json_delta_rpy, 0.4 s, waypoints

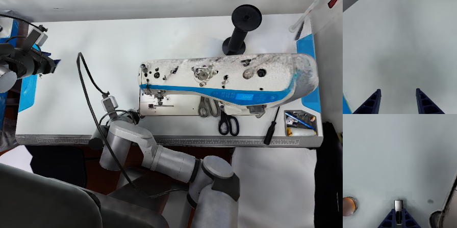R 273 118 23, 40 35 -85, 66 -75 0, 9. L 403 417 109, 54 4 -84, -28 -93 -22, 40. Camera 208 -150 843, 13 12 -98, 26 -96 -8

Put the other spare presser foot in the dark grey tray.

{"right": {"position": {"x": -6.8, "y": -6.0, "z": 21.5}, "rotation": {"roll": 0.2, "pitch": -0.2, "yaw": 0.0}, "grip": 0.00}, "left": {"position": {"x": 0.2, "y": -0.2, "z": 0.1}}}
